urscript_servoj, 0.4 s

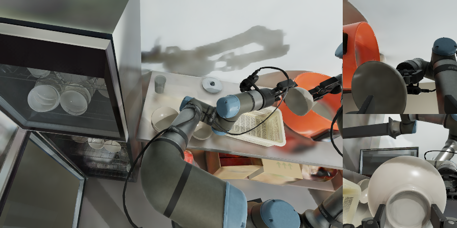R joints -129 -120 -54 -159 133 109, 400 -559 404, -10 94 -33, -3 33 94, 60. L joints -128 -118 -88 21 48 -82, 403 -414 455, 19 -98 -5, -8 -6 99, 88. Camera 46 195 939, 53 -20 -82, -21 -97 10
servoj([-2.2469, -2.0898, -0.9343, -2.7690, 2.3263, 1.9100]) # right
rq_move(81) # right
servoj([-2.2332, -2.0576, -1.5386, 0.3696, 0.8349, -1.4299]) # left
rq_move(0) # left

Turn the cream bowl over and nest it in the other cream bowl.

rq_move(197) # right
servoj([-2.2714, -2.1233, -1.4882, 0.4280, 0.8017, -1.4960]) # left
